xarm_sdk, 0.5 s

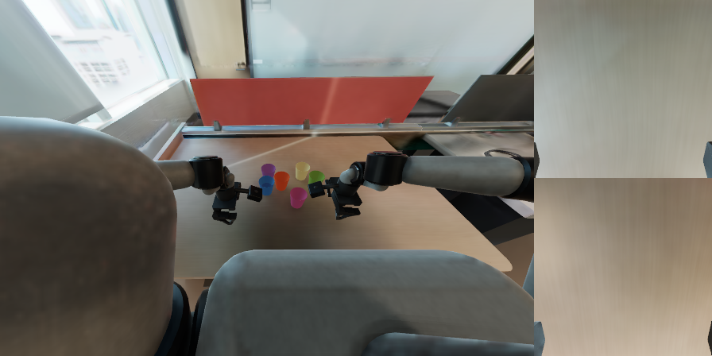R 353 -175 186, 1 1 -100, 100 0 1, 89. L 342 184 176, -3 0 -100, -100 -1 3, 89. Base. Camera 64 60 628, 69 0 -72, 0 -100 0
right.set_servo_cartesian([353.4, -175.3, 186.3, 179.4, -0.3, 90.2])
right.set_gripper_position(841)
left.set_servo_cartesian([341.7, 184.0, 175.9, 178.2, 0.0, -89.4])
left.set_gripper_position(842)
base.move(0.0, 0.0, 0.0)

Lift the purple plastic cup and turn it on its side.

base.move(24.2, 2.3, 0.0)
